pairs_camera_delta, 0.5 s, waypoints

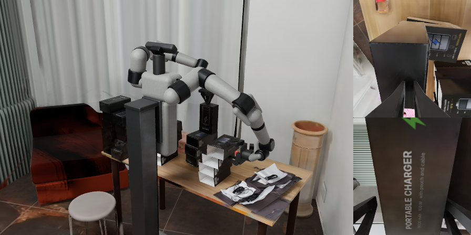R 275 169 1728, -78 -21 59, 0 94 33, 78. L 189 -90 1972, 6 91 41, -66 35 -67, 10. Camera 969, 0 -94 -34

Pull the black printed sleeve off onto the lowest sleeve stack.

R: position x=+10 y=+0 z=-1 rotation rx=+0.8 ry=+1.6 rz=+0.4 grip=+2 | L: position x=+0 y=+2 z=+0 rotation rx=-0.4 ry=+0.1 rz=-0.3 grip=+7
